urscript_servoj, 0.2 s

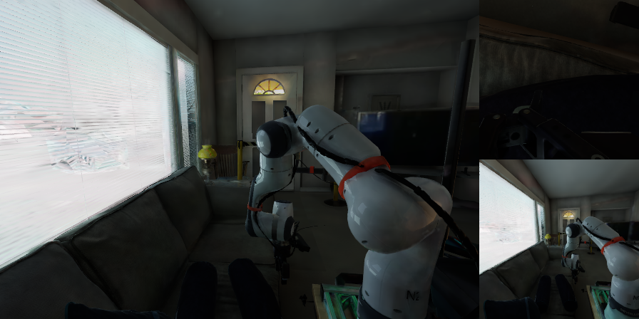R joints -46 52 -13 -119 49 166 -118, 218 -465 318, 2 1 -100, -25 97 0, 88. Camera 235 463 991, 16 -97 -16, -99 -16 -3
servoj([-0.8090, 0.9151, -0.2186, -2.0772, 0.8581, 2.8923, -2.0524])
rq_move(0)

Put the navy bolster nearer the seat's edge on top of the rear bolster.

servoj([-0.9221, 1.0292, -0.1245, -1.9814, 0.8959, 2.9459, -2.1392])
